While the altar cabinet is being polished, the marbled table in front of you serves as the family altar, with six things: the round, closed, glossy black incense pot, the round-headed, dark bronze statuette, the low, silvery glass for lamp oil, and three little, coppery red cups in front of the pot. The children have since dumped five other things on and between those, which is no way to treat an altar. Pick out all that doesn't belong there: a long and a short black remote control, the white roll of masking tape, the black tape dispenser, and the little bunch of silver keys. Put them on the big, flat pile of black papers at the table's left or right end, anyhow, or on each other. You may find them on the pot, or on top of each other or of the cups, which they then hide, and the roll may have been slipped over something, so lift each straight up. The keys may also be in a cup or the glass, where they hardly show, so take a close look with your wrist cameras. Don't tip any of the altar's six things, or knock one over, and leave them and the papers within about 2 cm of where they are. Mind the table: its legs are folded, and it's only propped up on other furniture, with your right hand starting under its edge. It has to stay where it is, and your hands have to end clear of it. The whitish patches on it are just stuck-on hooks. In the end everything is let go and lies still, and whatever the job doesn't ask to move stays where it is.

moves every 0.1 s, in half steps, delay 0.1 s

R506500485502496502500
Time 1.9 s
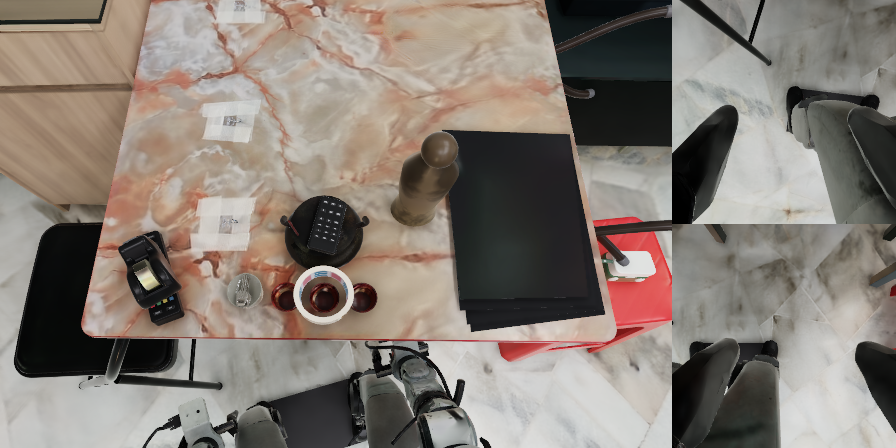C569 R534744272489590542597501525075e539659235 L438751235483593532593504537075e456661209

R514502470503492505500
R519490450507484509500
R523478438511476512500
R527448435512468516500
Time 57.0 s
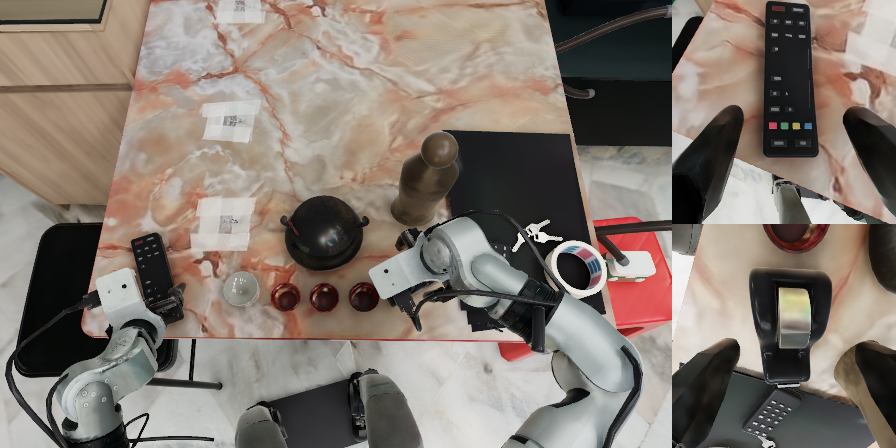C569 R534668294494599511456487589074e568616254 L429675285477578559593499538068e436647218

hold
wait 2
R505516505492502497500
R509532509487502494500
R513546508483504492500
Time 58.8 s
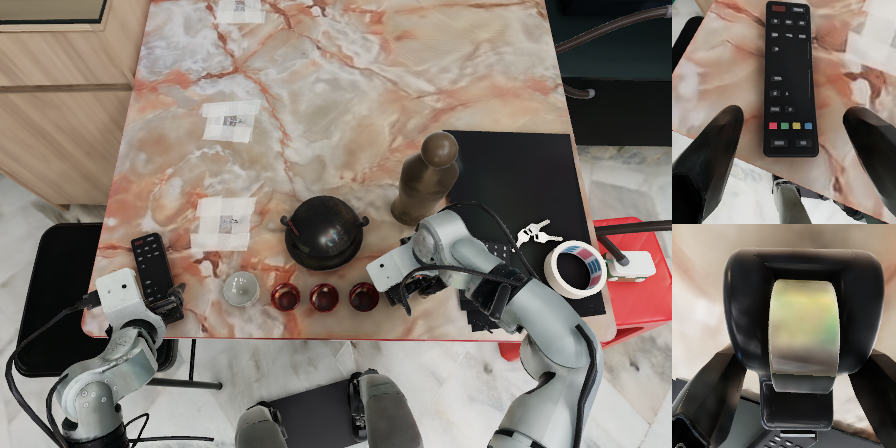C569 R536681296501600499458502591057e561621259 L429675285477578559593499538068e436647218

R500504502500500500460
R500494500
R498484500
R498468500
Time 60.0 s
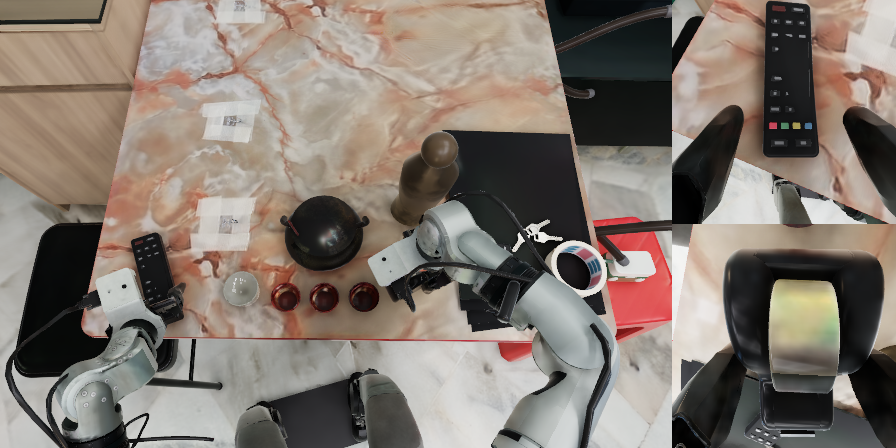C569 R536674296501600499458501591057e562616259 L429675285477578559593499538068e436647218

R500492500
R498494500
R498494500
R498496502
hold
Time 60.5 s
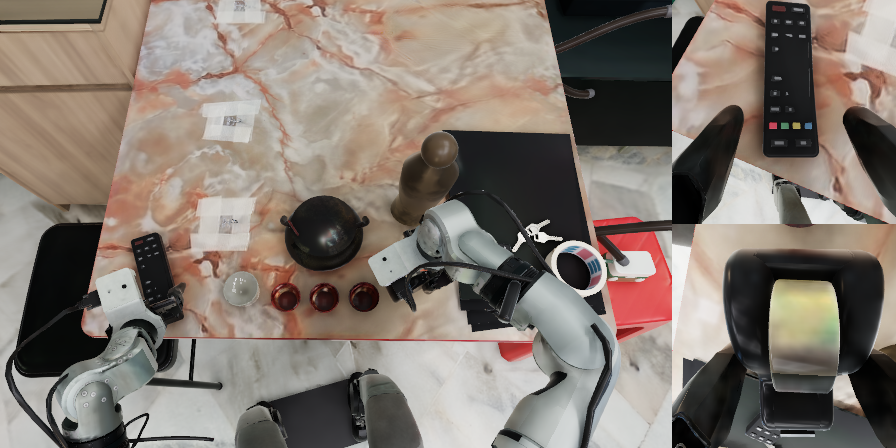C569 R536673296501600499458501591057e562616259 L429675285477578559593499538068e436647218

hold
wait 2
R518490500502506500490
R538480501502512502490
R567470497504522503490
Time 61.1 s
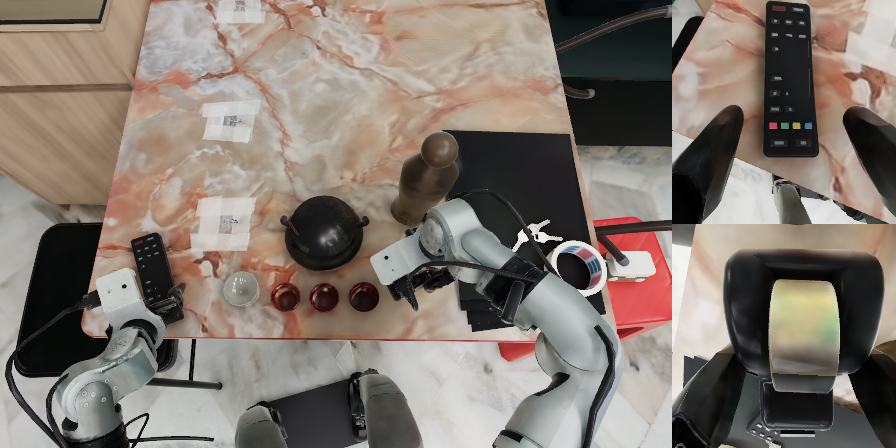C569 R538672296500600500460500592057e564615258 L429675285477578559593499538068e436647218

R586470490502526502490
R605478482500534502490
R610488477498536502490
R607500472498536502490
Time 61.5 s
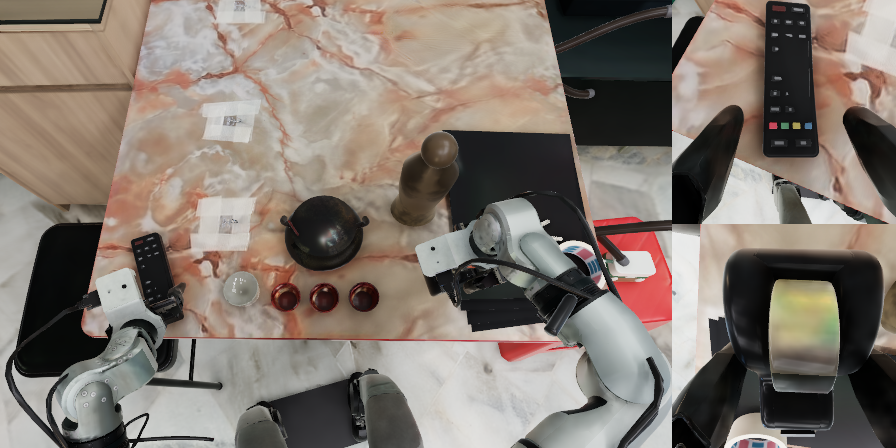C569 R552667295500600501475499597057e570610252 L429675285477578559593499538068e436647218

R600506475498534502490
R579518481498528502490
R567528485498524500490
R545540492498516498490
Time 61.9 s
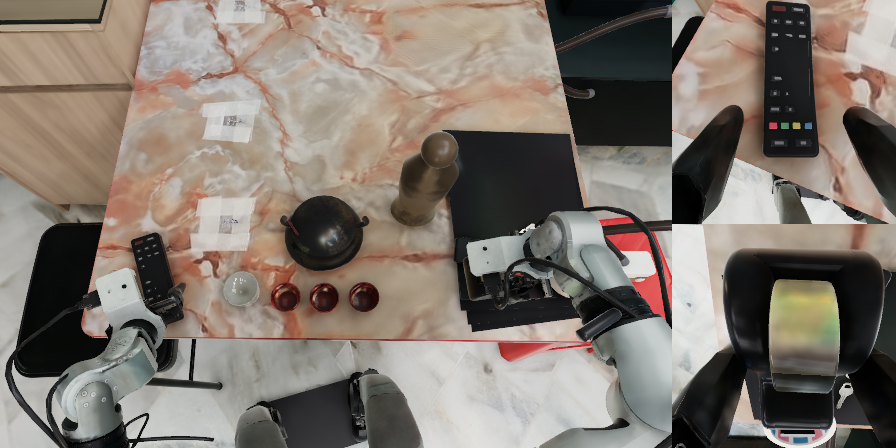C569 R570668291499600500496500600057e574608246 L429675285477578559593499538068e436647218

R531546498498510498490
R516542502
R512534498
R515522494
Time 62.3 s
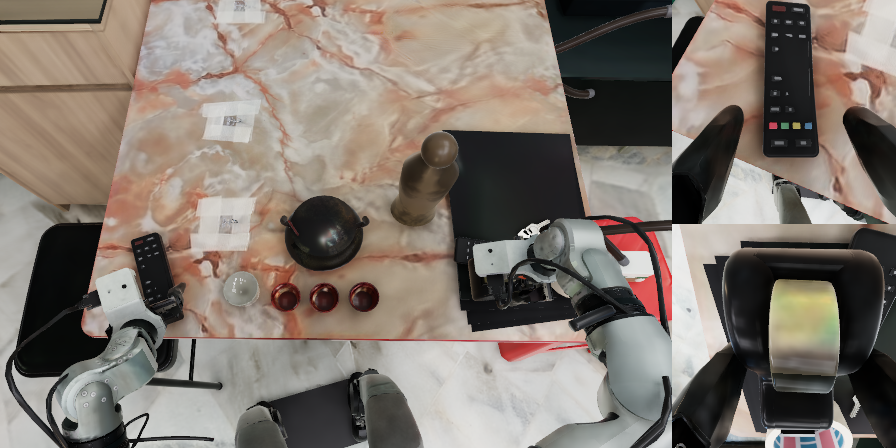C569 R573674291498600500500500600057e574611247 L429675285477578559593499538068e436647218

R515516492
R514516490495502495490
R512516487495502495490
R512516487495502495519
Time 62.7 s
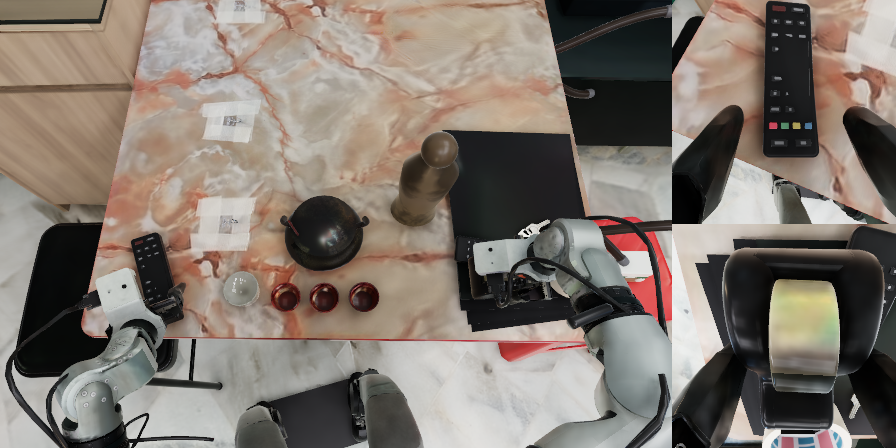C569 R573674292498600501501499600057e574612248 L429675285477578559593499538068e436647218

R510516487494500497519
R510514487494500497515
R507504495
R506502497
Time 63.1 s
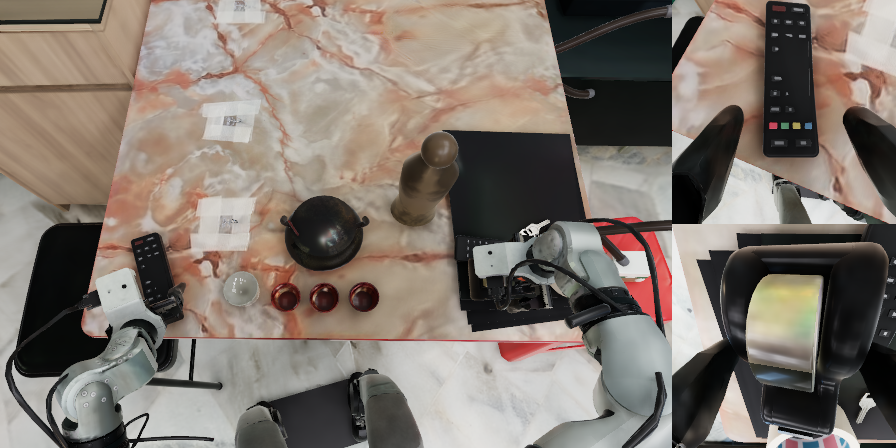C569 R574676291499600499501501600074e574612248 L429675285477578559593499538068e436647218

R504502499
hold
hold
hold
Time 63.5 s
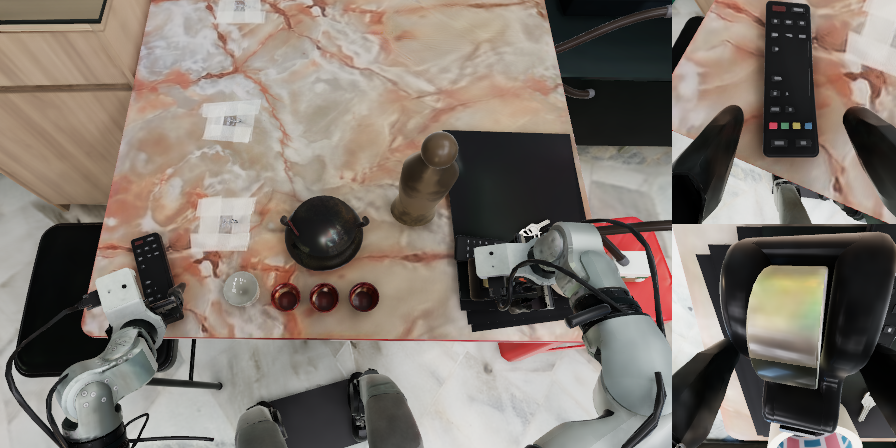C569 R575677291500600499501501600074e574612248 L429675285477578559593499538068e436647217

hold
R500494498 L497512504
R500486498 L493524507500498500500
R499472496 L489536507
R496462497 L491540507500496502500
R494452497503500506500 L495538507
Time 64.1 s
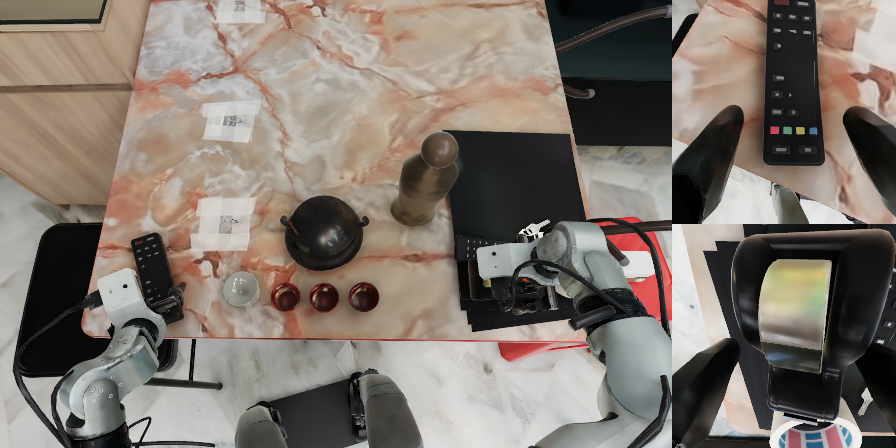C569 R576674290501600498501502600074e574611247 L428679286477578559592498539068e436648217

R492448497507500511500 L497534508
R490446497510500517500 L499526506
R486450500511498522500 L499520504
R486462502511498522500 L502512502500502502495
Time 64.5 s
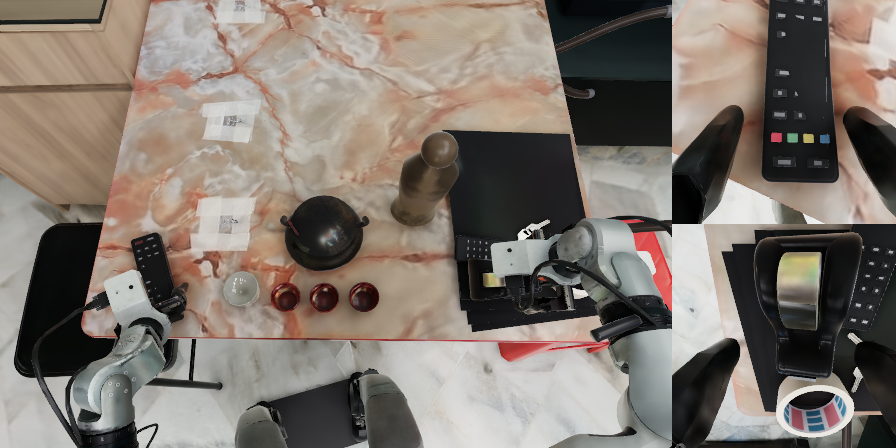C569 R576666289496600502502498600074e576607243 L427684287476578558592498540068e437648216

R488472500509498519500 L502508500498502502495
R492482503506500513500 L502504500498500500460
R493488505503500506500 L502504500500500500460
R495494503 L502502500500502500460
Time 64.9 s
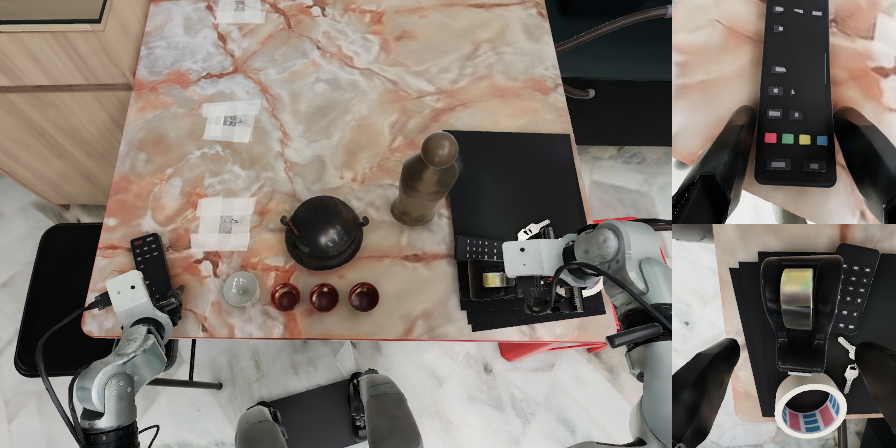C569 R575662289488599505501495600074e576605241 L427686287476578558592498540051e437649217

R495494503 L502502500500502500460
R495494503 L502504500500502502460
R497494504 L502504500
R497496504 L502494500
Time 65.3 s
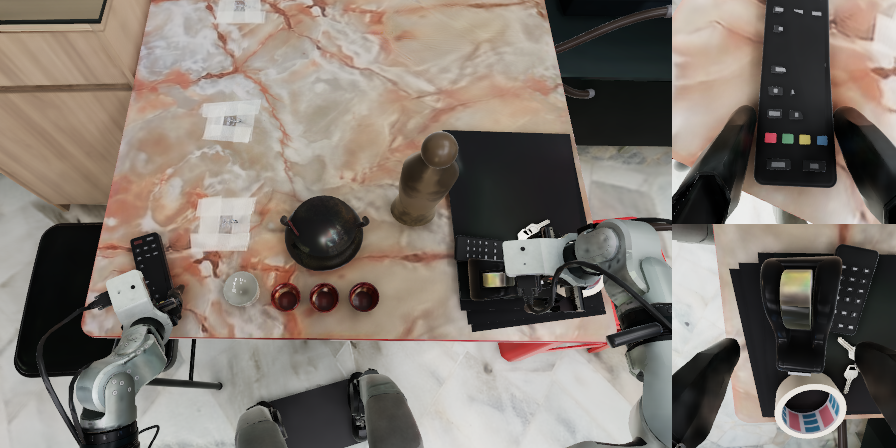C569 R575662289487599505501495600074e576605241 L427686287476577559592499540051e437649217

R498496502 L502486498
L502470498
L502454502
L501450506
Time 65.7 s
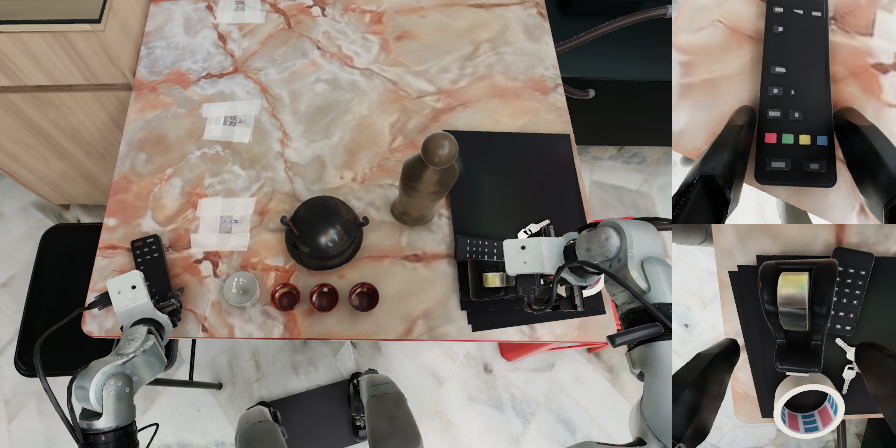C569 R575661289487599506502495600074e576604241 L427685286475578557592500539051e437648217

L499456506
L499472504
L499482504
L497486506
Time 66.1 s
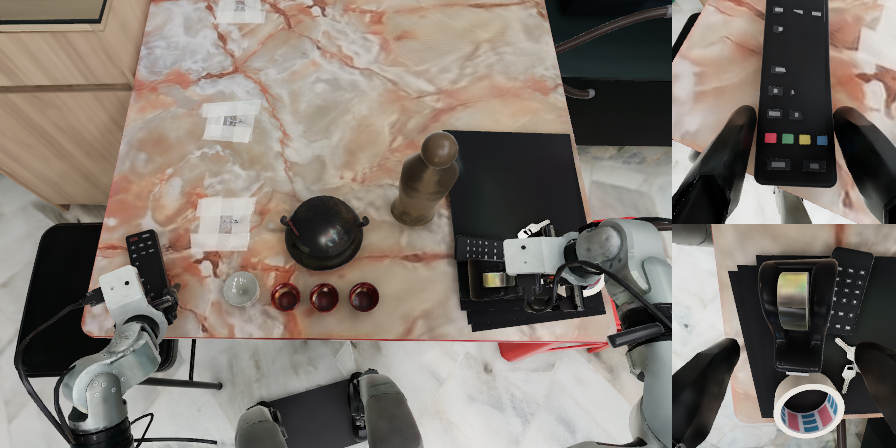C569 R575661289487599506502495600074e576604241 L428679287476578557592500539051e436647218

L497488506
L497488506
L497488506
L499490506
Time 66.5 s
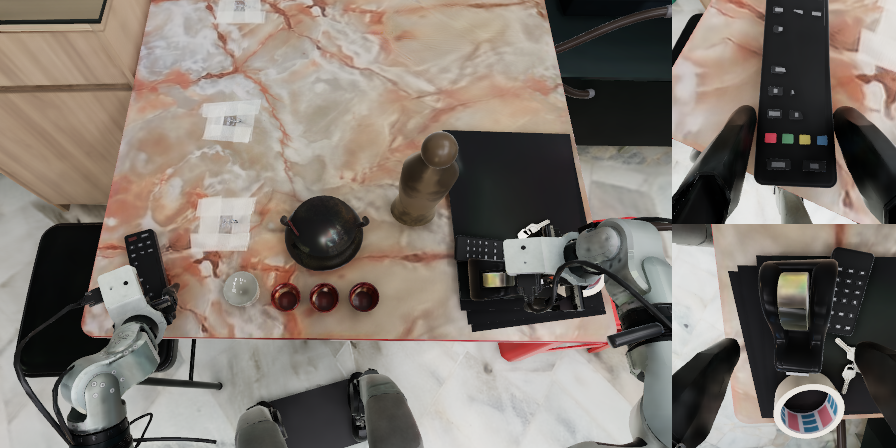C569 R575661289487599506502495600074e576604241 L427678287476578557592500539051e436647218

L499494504
L500496502
hold
hold
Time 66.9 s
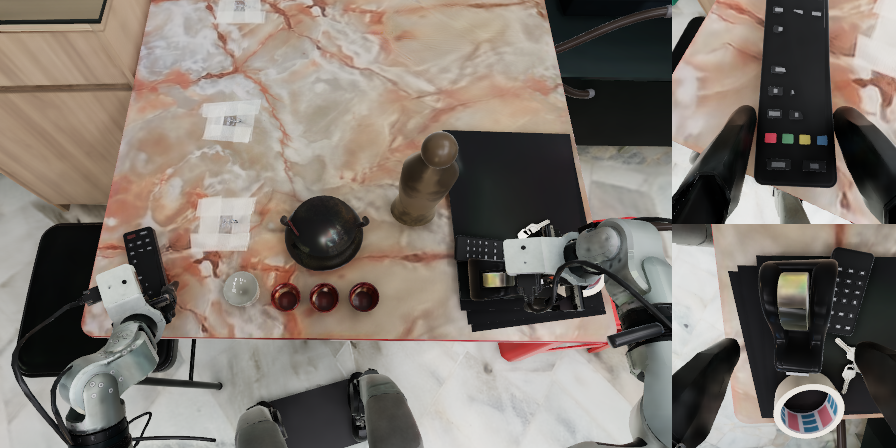C569 R575661289487599506502495600074e576604241 L427678287476578558592500539051e436647219

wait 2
L508496501500512500490
L518492504500524500490
L534492501500544500490
L551494497498556500490
L560490488498564502490
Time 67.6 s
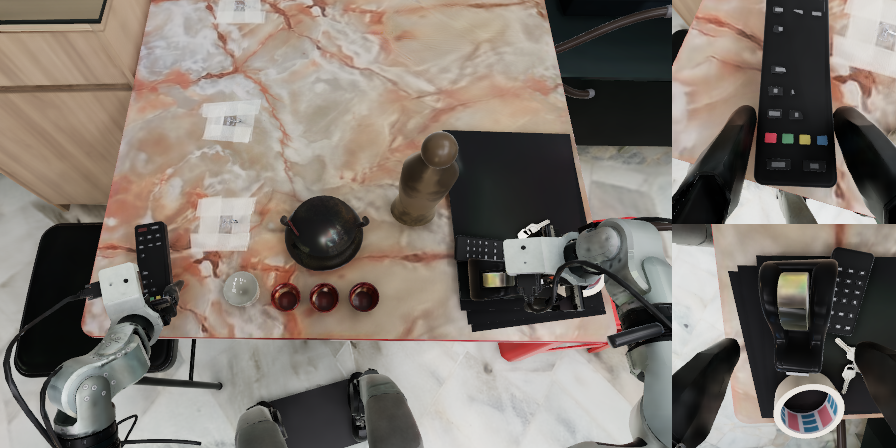C569 R575661289487599506502495600074e576604241 L431675288487577563597498523051e433644218

L573488484496570499490
L578482476496572499490
L582480473496572499490
L587482467496572497490
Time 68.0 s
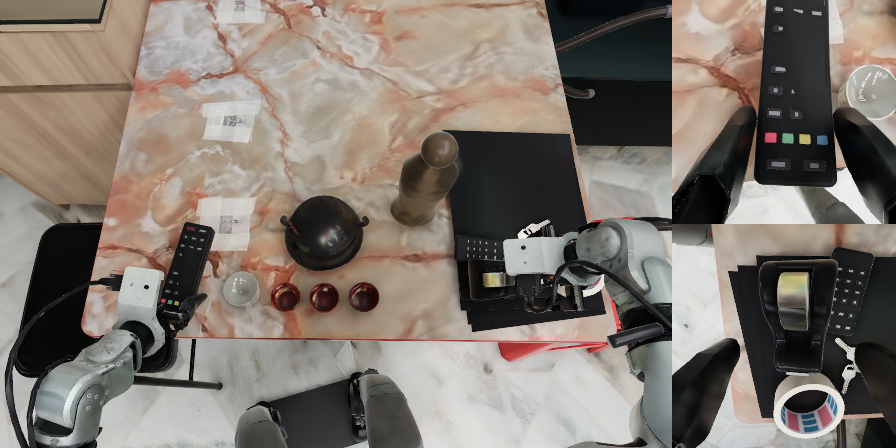C569 R575661289487599506502495600074e576604241 L443671285514577562598498481051e427636215

L591484466496572497490
L597482467496574497490
L599480469496574497490
R478500499499498510500 L604484480498570498490
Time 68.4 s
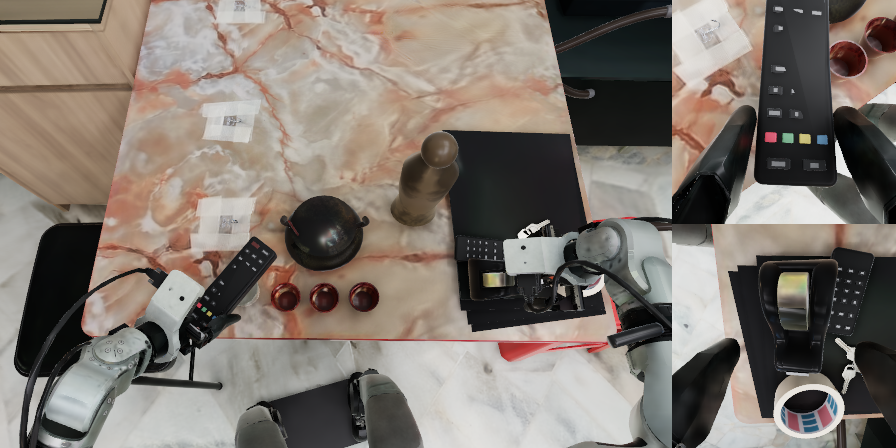C569 R575661289487599506502495600074e576604241 L460665279542577549579496439051e425629218

R458498496498496518500 L608490491499566496490
R424496498496492530500 L616502508499562496490
R401498499493492535500 L612516519498556500490
R378498504494490544500 L607526527499548504490
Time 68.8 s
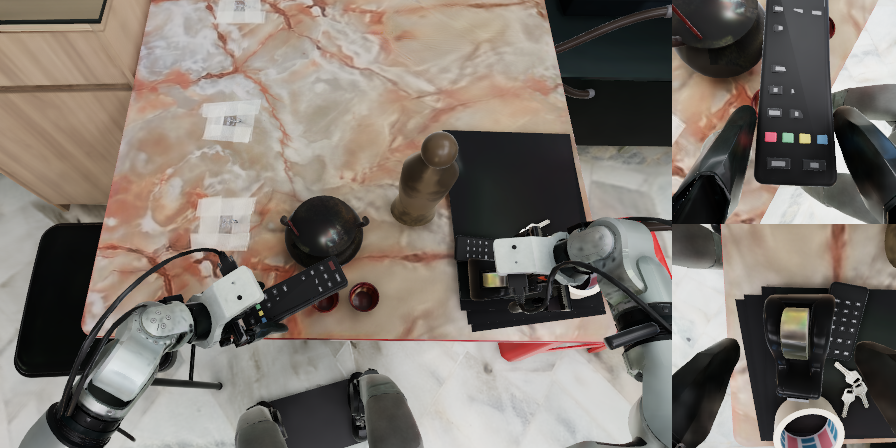C569 R566660289475597504499496600074e576605242 L482662278562574527545495411051e430626229

R366496506494490548500 L601530530499542508490
R368488506494490548500 L585528528499532508490
R374480505494492546500 L571524528501524508490
R393478502495492538500 L545518522501514506490
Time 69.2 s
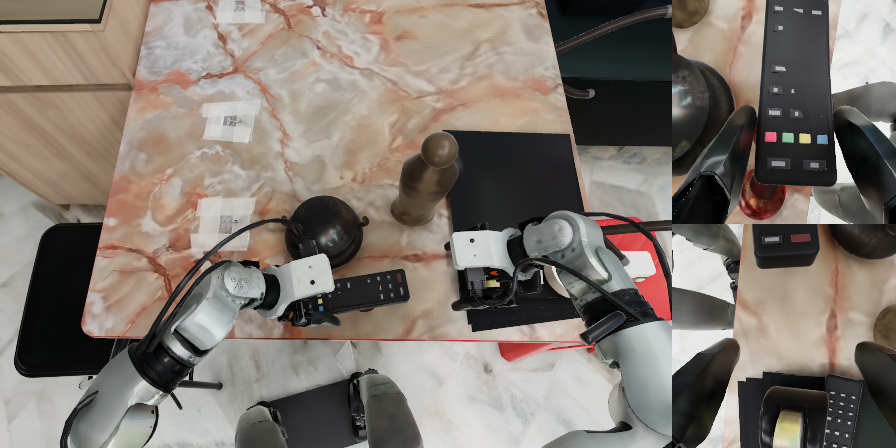C569 R544660289450586497494500600074e575608246 L502665282565575509518496402051e443626242

R407480499493492533500 L532512518501510506490
R430484498495494525500 L512508514
R446488497497496520500 L503504508
R468492498499498510500 L497500508
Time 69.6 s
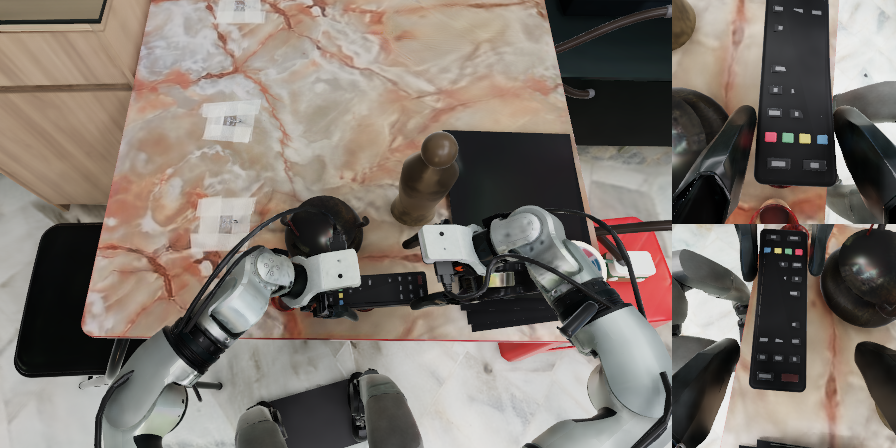C569 R529657289435576492490502599074e573611249 L508667284564577505511497401051e450626246

R480494499 L499498504
R490498501 L499500506
R492498499 L499500504
R494498499 L499500504
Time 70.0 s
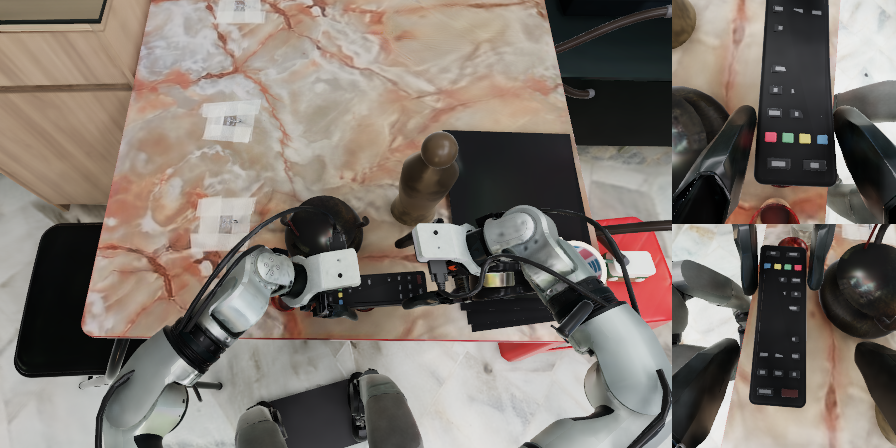C569 R527656289433574491490503599074e572612249 L508667284564577505511497401051e450626247

R494498499
R496498501
R496498501
hold
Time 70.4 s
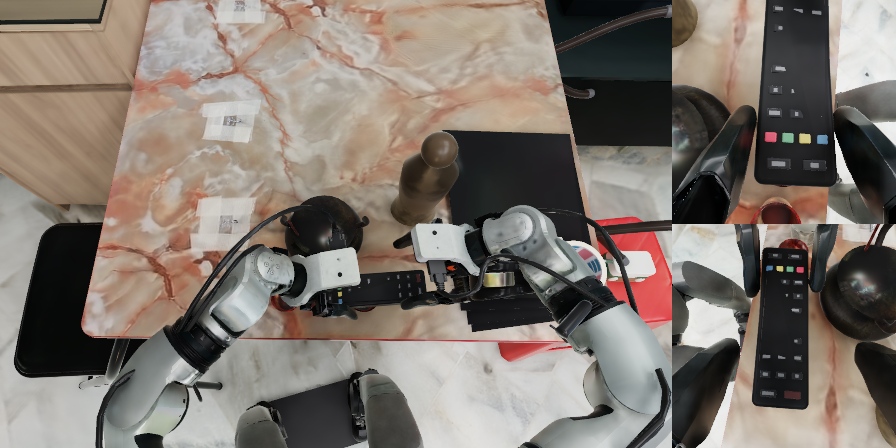C569 R526656289433574491489503599074e572612250 L508667284563577505512497401051e451626247

hold
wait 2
R499512494500502502500
R496526485499504504500
R492538485501504504500
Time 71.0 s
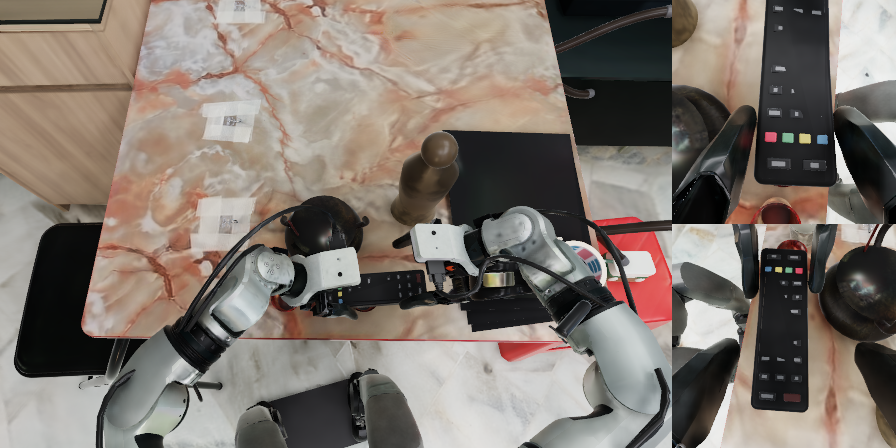C569 R526657289432573492490502600074e572612249 L508667284563577505512497401051e451626247

R491542489501504504500
R491542493
R491540493
R497532495
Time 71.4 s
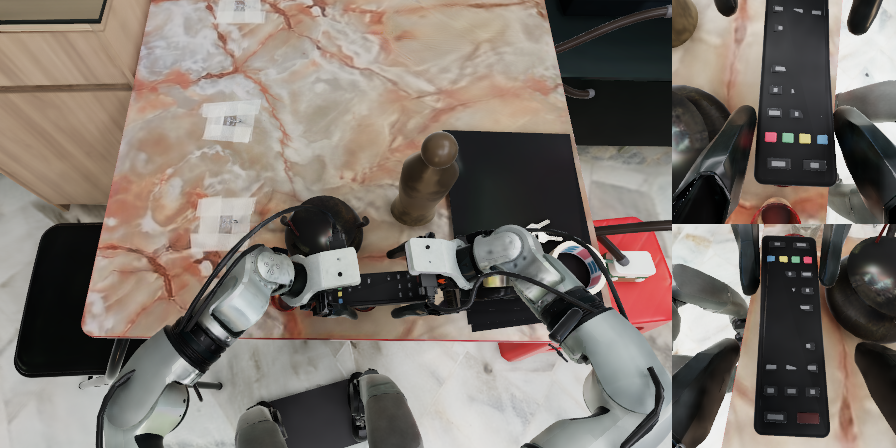C569 R523664287429570494493502600074e573615249 L508667284563577505512497401051e451626247

R501526496
R504518499498500498488
R506512497498500498488
R508510497498500498460
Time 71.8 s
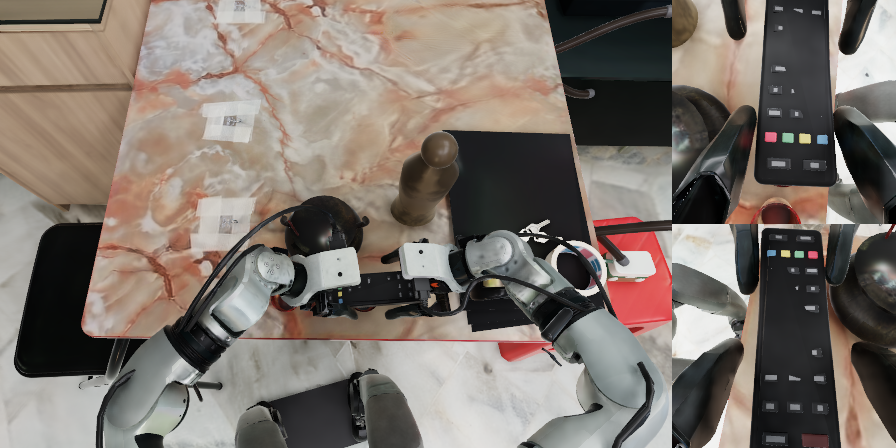C569 R522666287429570493492502600066e572616249 L508667284563577505512497401051e451626247

R506510497499500496460
R506508499501502496460
R506510497501502496460
R506508499501502496460
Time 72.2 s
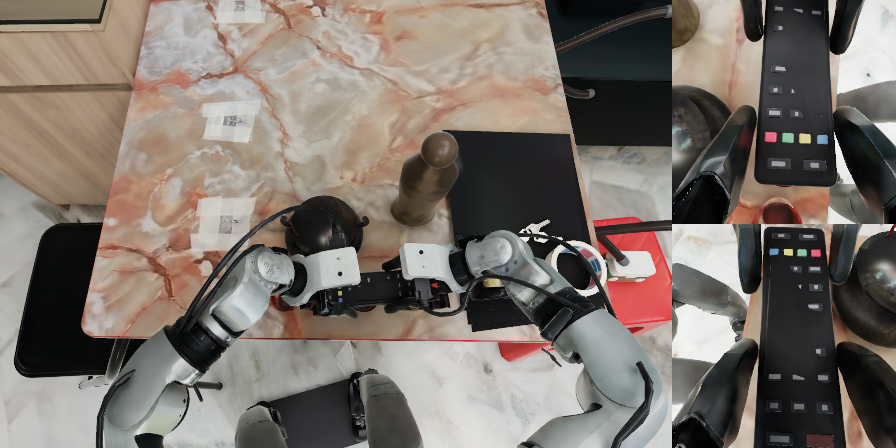C569 R522667286429570493492502600049e572617249 L508667285563577506512498401051e451626247

R508508501
R506506499
R504506499
R504506499
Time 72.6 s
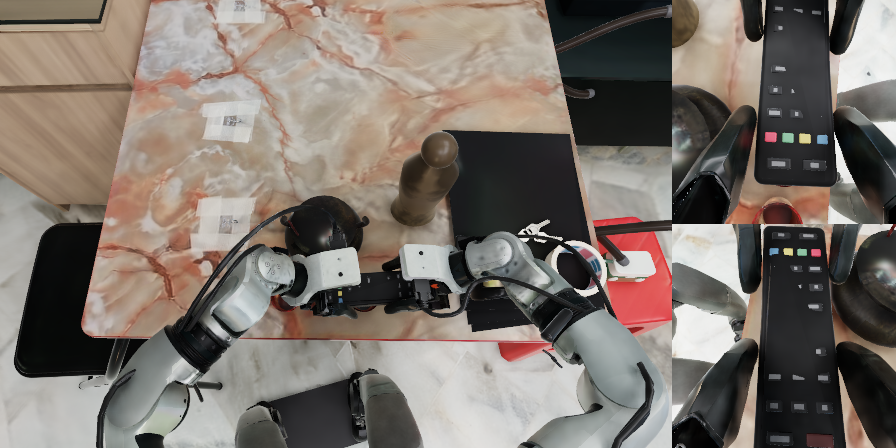C569 R522667286429570493492502600049e572617249 L508667285563577506512498401051e451626247

R504504499
R504504499
R504504499
R504504499 L498498500500500498525
R504504499 L498498500500500498525
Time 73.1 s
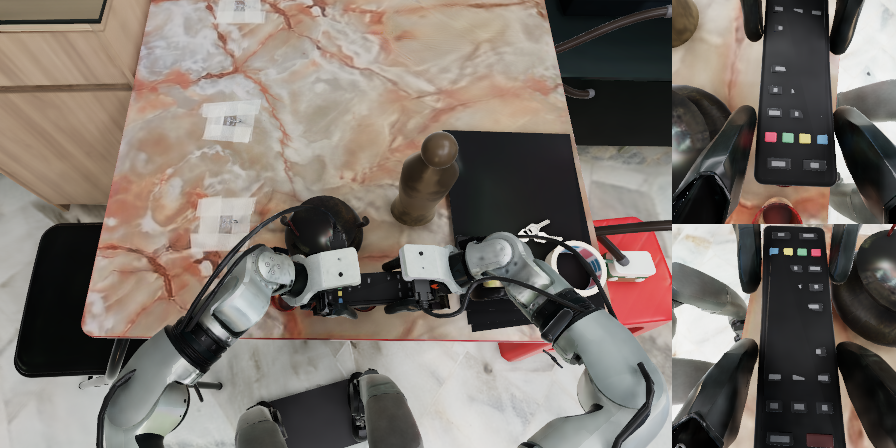C569 R522667286429570494492501600049e572616249 L508667284563577506512498401053e451626247

L500500502502500500520
R492490503501498506490 L502504498
R492490503 L500504498
R494492503 L500504500
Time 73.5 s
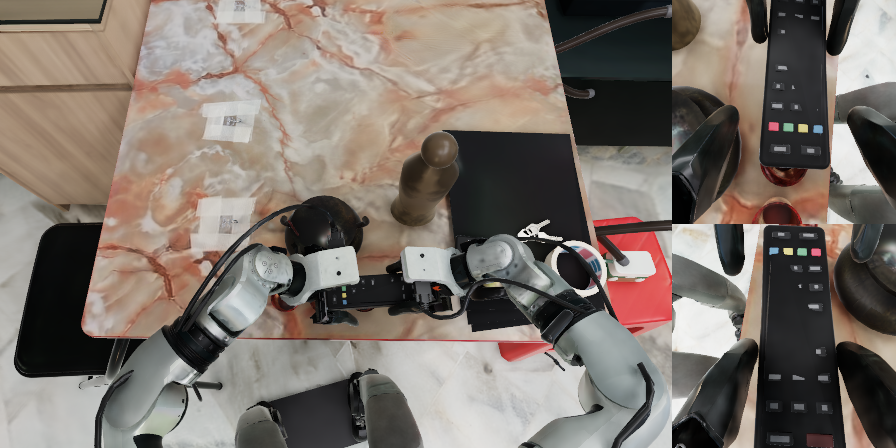C569 R524669286431572494494502600049e573617249 L508666284564576506512498401074e450626247

R494494499 L500504500
R496496499 L498504500
L498504500
L488480500
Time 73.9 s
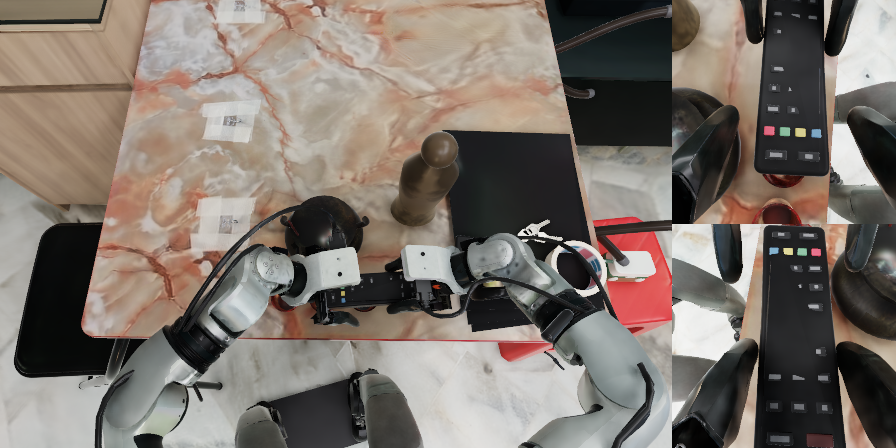C569 R523668286430571494493502600049e573617249 L508666284564577506511498401074e450626247

L478458499
R520490505498506498490 L461440487499500496500
R539478509497514495490 L453432475499498490500
R571460514497528494490 L442450452502492482500
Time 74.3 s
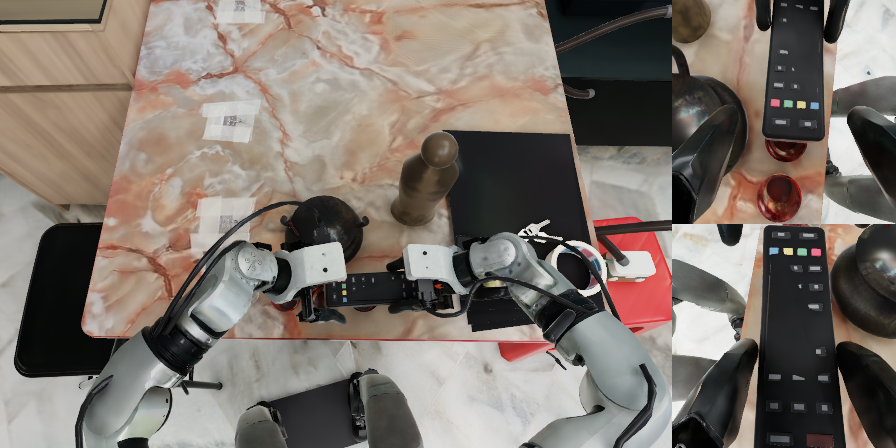C569 R525667287430571495495502600049e573615248 L501661284563577508514499401074e445623244

R591448516495538491490 L441468431503490476500
R605442512493544491490 L450482423505490476500
R608442509493548491490 L467478429507492477500
R618456510493556491490 L484478443508494483500
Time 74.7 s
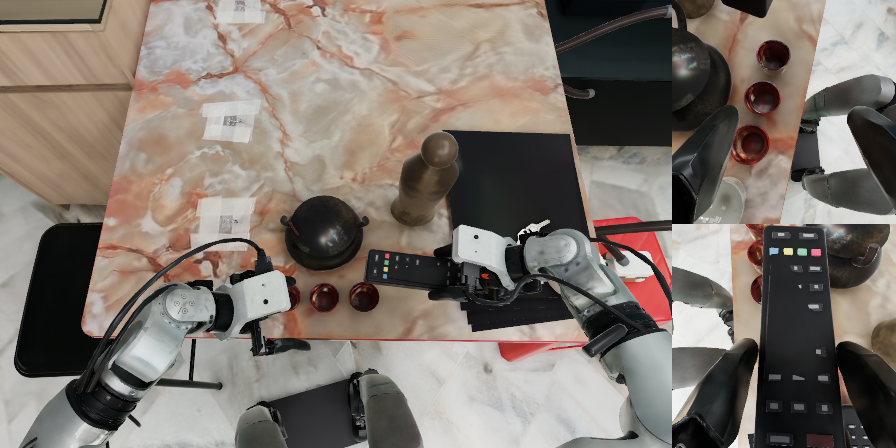C569 R542658289435576509518504598049e576607242 L488658273570570514523496403074e431624231

R623468513493562491490 L492480458508496487500
R625488519495568491490 L501484478505500491500
R626500525495572489490 L503488492503500494500
R613512548501576492490 L504492499
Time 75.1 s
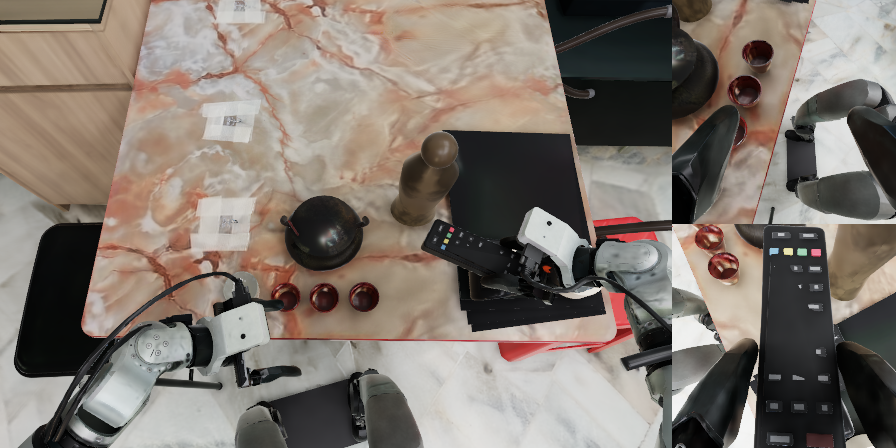C569 R562652292446579528552505585049e577601236 L486656266574566517525497403074e426625222

R603520562505580495490 L502494498
R578532579508580499490 L500496500
R563538587510578499490
R540544592510574499490
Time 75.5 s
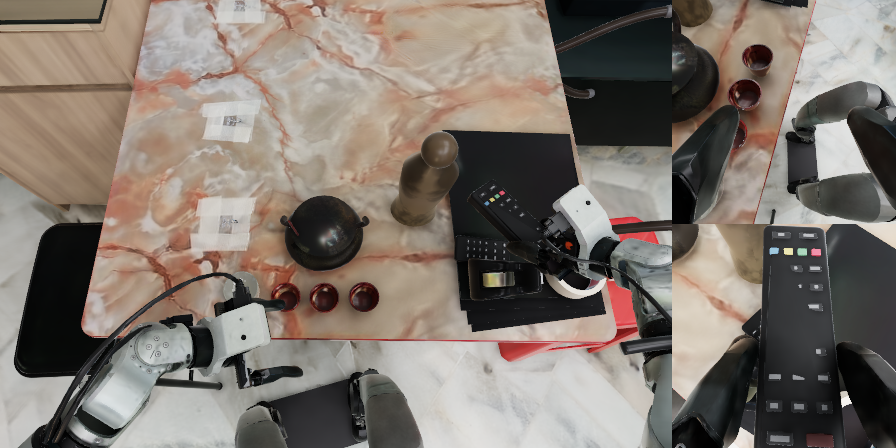C569 R575657305465578552584502554049e577605240 L487655266574565518525498403074e426625222

R530548591508574499490
R515556583506572501490
R510560576504570499490
R504558561502564498490
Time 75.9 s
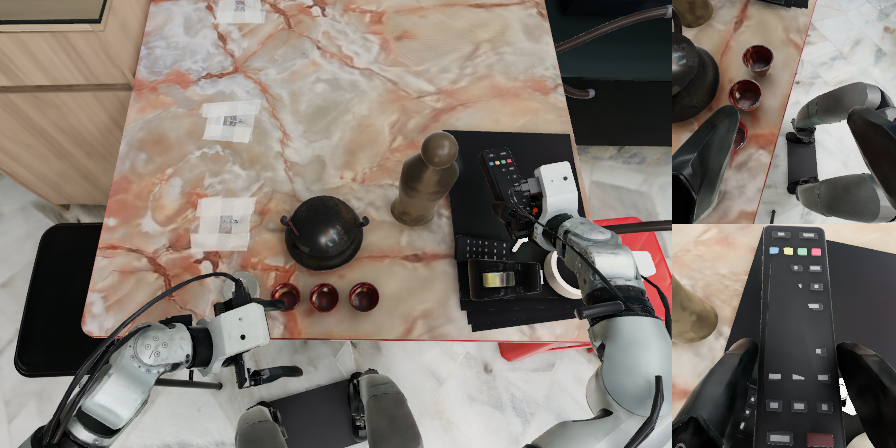C569 R575667322489575565599502515049e572615249 L487655266574565518525498403074e426625222

R501554549501556496490
R511550526501540496490
R516546512501524494490
R524532505501512494490
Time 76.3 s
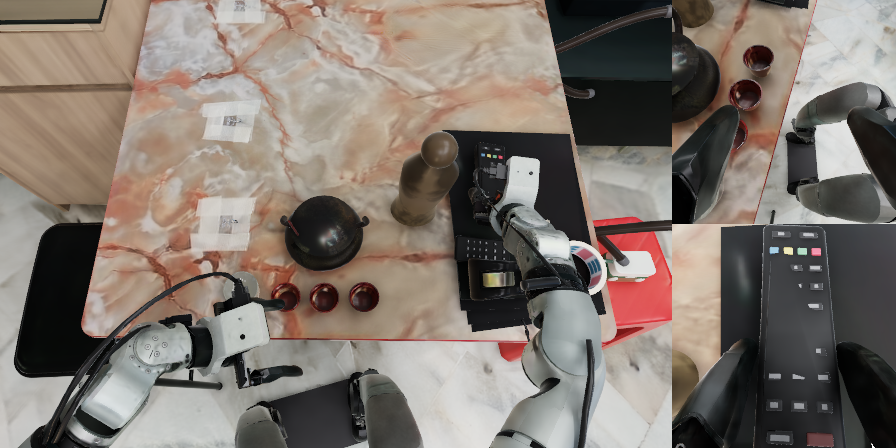C569 R572678330506575566599504487049e563624258 L487655266574565518526498403074e426625222

R520526499499504492490
R521516495499500490490
R515512494497498492490
R511510493495498491519
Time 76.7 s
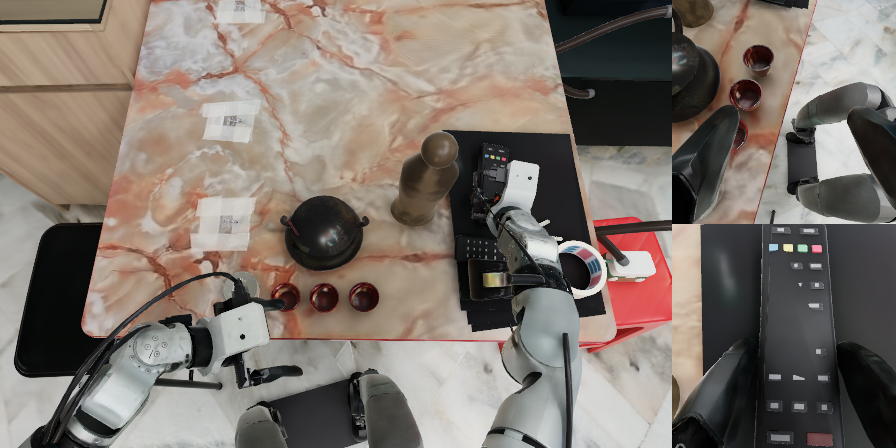C569 R573681331509574567598505482049e559627259 L487655266574565518526498403074e426625222

R511508491495498491519
R509508493495498491515
R507506495497498494500
R509504495497498492500
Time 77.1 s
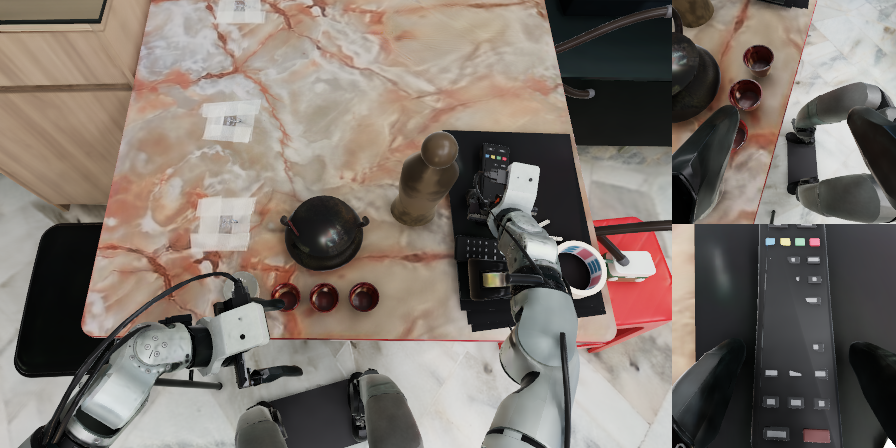C569 R574682330509574567598504482066e559628259 L487655266574565518526498403074e426625222

R508500497497498494500
R506502497
hold
hold
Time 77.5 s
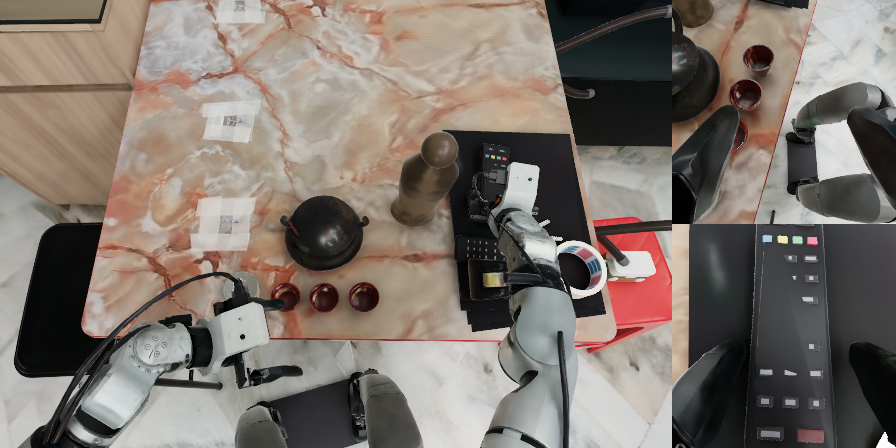C569 R575683330511574566598501483066e559627259 L487655266574565518526498403074e426625222

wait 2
R499486496
R499472492499500504500
R487444488499500504500
R478424487
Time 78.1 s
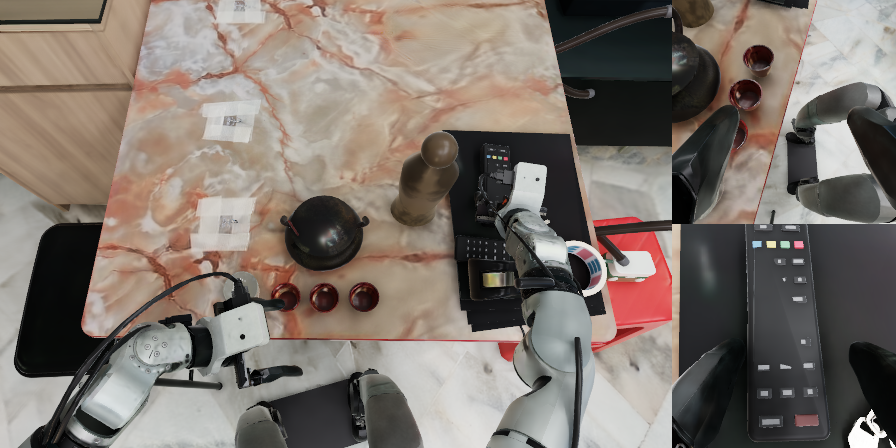C569 R577679329513575565598498482066e563625257 L487655266574565518526498403074e426625222

R473424492507510505500
R468438500513522508500
R472440496527532512500e527514465
R483432490536536515500e532522456
